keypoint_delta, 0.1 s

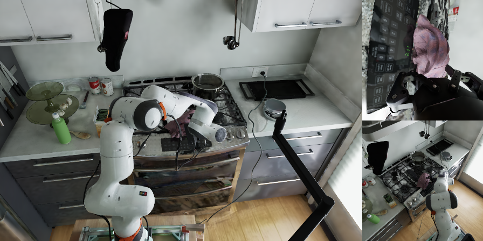R 58 966 1096, -38 50 78, -23 -86 45, 88. Camera 1044, 0 65 76, 100 0 0

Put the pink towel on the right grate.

R500502498490463518509532482
